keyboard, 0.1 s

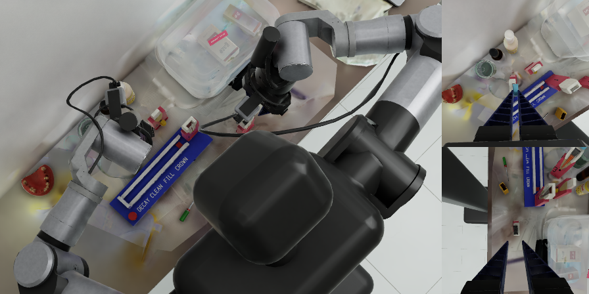R 82 1281 342, -24 94 -25, -74 -1 68, 31. L -218 1297 287, -7 94 33, 98 0 18, 12. Camera 1439, 0 98 19, 100 0 0

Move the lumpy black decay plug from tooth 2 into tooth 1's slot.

L> a2 f2 s1 q1 x12
